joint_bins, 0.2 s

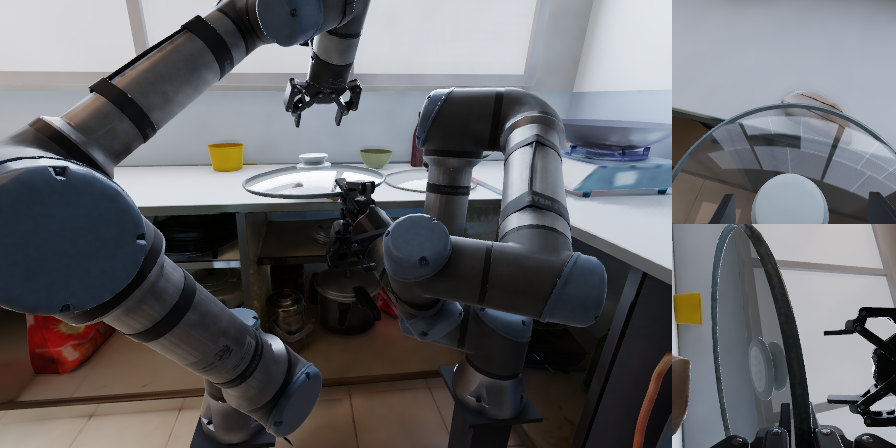R joints 61 -81 -121 -193 45 116, 84 50 775, 85 33 41, -38 -15 91, 12. L joints -136 -58 -89 -101 124 -54, 203 90 882, 62 16 -76, 25 -97 0, 88. Camera -554 122 935, 93 -9 -35, -10 -100 0

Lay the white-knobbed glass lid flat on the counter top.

124 129 126 126 125 132 0 128 128 128 128 128 128 255
